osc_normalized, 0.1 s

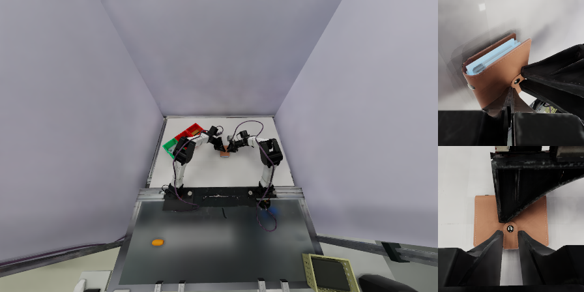R 346 -70 46, -3 88 -47, 100 2 -3, 19. L 344 -40 40, -1 -69 -72, 3 -72 69, 0. Camera -162 13 954, 51 -1 -86, -1 -100 0

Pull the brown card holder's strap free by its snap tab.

[0.003, -0.002, 0.005, 0.013, 0.001, -0.002, 1.00, 0.006, 0.000, 0.002, -0.001, -0.004, 0.002, 1.00]
